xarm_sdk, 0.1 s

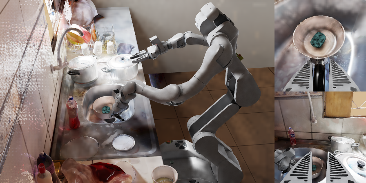R 407 -293 216, 94 14 -31, 15 -99 0, 47. L 549 -98 -82, 24 -47 -85, -89 -45 0, 55. Camera 564 1572 1241, -8 -82 -56, -100 10 0
right.set_servo_cartesian([407.1, -293.0, 216.4, -179.4, -72.1, 7.8])
right.set_gripper_position(332)
left.set_servo_cartesian([548.7, -97.5, -82.4, -179.8, -31.9, -63.2])
left.set_gripper_position(388)

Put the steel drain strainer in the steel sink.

right.set_servo_cartesian([407.1, -293.0, 216.2, -179.5, -72.1, 7.9])
right.set_gripper_position(328)
left.set_servo_cartesian([543.7, -77.8, -38.2, -178.9, -32.3, -61.8])
left.set_gripper_position(394)
